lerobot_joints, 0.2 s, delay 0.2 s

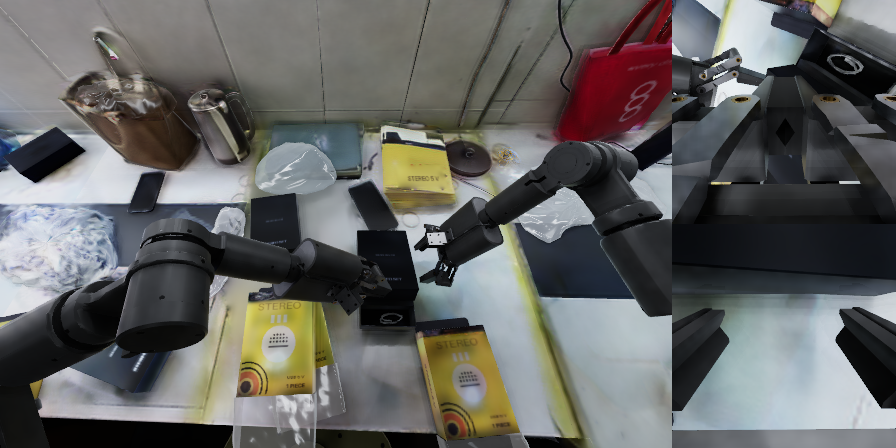R joints -37 67 54 -50 61 92 -80, 511 -278 49, -6 33 -94, 100 2 -6, 68. L joints -125 -111 152 -76 -32 67 82, 420 -164 161, 9 -67 -73, -44 63 -64, 0. Camera 288 -99 635, 49 4 -87, 4 -100 -3
{"right_j1.pos": -37.1, "right_j2.pos": 67.1, "right_j3.pos": 54.1, "right_j4.pos": -50.3, "right_j5.pos": 61.1, "right_j6.pos": 92.4, "right_j7.pos": -79.9, "right_grip.pos": 88, "left_j1.pos": -125.1, "left_j2.pos": -111.3, "left_j3.pos": 152.2, "left_j4.pos": -76.3, "left_j5.pos": -31.9, "left_j6.pos": 67.5, "left_j7.pos": 81.8, "left_grip.pos": 0}

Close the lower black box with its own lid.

{"right_j1.pos": -37.1, "right_j2.pos": 67.1, "right_j3.pos": 54.1, "right_j4.pos": -50.3, "right_j5.pos": 61.1, "right_j6.pos": 92.4, "right_j7.pos": -79.9, "right_grip.pos": 90, "left_j1.pos": -125.2, "left_j2.pos": -111.1, "left_j3.pos": 151.6, "left_j4.pos": -74.5, "left_j5.pos": -29.5, "left_j6.pos": 67.3, "left_j7.pos": 66.7, "left_grip.pos": 0}
